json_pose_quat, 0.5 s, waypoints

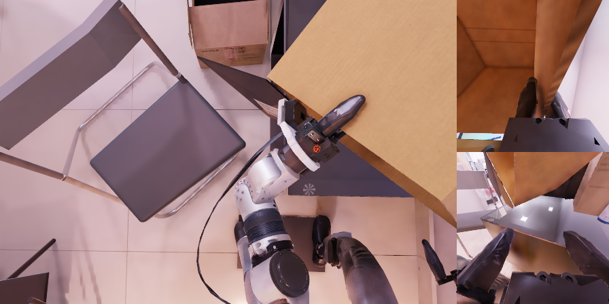R 196 -225 101, 90 36 -25, 38 -93 0, 79. L 413 42 362, 60 -71 37, 23 60 77, 4. Camera 299 208 846, 9 4 -100, 3 -100 -3
{"right": {"position": [0.196, -0.225, 0.101], "rotation": [0.119, -0.776, -0.150, -0.601], "gripper": 0.079}, "left": {"position": [0.413, 0.042, 0.362], "rotation": [0.828, 0.446, 0.338, 0.042], "gripper": 0.004}}

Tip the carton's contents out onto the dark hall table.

{"right": {"position": [0.196, -0.225, 0.100], "rotation": [0.120, -0.776, -0.149, -0.601]}, "left": {"position": [0.414, 0.042, 0.363], "rotation": [0.830, 0.442, 0.338, 0.042], "gripper": 0.000}}
